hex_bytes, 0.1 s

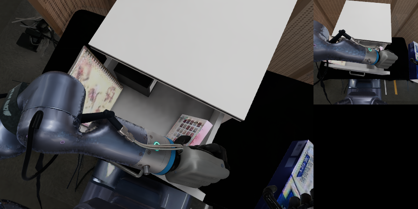R 247 445 -79, 1 97 25, -70 -17 69, 51, tips -9 95 121, -21 136 143, -21 85 84, -35 80 71, -51 87 61. L 77 478 33, 7 81 58, 77 32 -55, 17, tips -16 105 107, -6 122 135, 6 84 83, 22 84 71, 39 90 64. Camera 1050, 0 97 24, 100 0 0

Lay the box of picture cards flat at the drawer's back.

800800800800800800ABF8008008008008008008008008008008008008008008007D87988147E088C8A4FFF800800800800800800800800800800800800800800800
